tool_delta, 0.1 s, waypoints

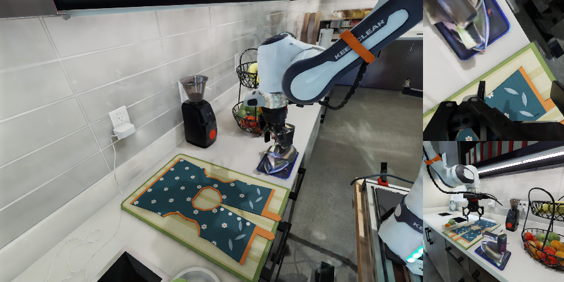R 191 417 586, 11 99 5, 42 0 -91, 75. Camera 603, -4 54 84, 100 7 0

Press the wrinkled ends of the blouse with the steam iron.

R572444488503505459499
